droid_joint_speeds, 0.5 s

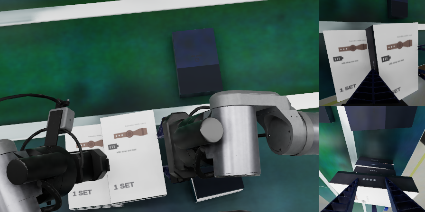R joints -63 -44 43 -129 -71 92 84, 291 -6 194, 12 29 -95, -99 -4 -14, 58. L joints -38 73 -28 -143 76 74 18, 285 116 194, 25 -40 -88, -7 -92 39, 0. Camera 139 16 1079, 27 -3 -96, -11 -99 0

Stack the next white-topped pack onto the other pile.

[-0.28, 0.34, 0.25, 0.23, 0.14, -0.03, 0.30, 0.45, 0.62, 0.41, 0.49, 0.15, 0.40, -0.31, 0.68, 1.00]
